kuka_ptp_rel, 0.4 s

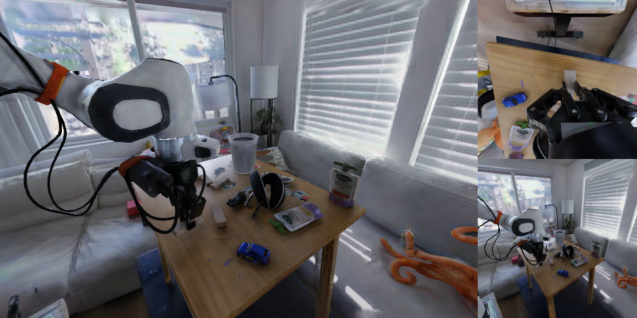R joints -1 -27 0 -150 -1 122 -1, 380 -15 36, -2 -1 -100, -2 100 -1, 25. Camera 199 -385 355, 64 66 -38, 71 -70 -3

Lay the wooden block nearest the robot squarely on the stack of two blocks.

PTP_REL {A1 2.33, A2 2.90, A3 -2.87, A4 5.18, A5 -1.25, A6 -2.25, A7 -16.66}
GRIP(0.0)
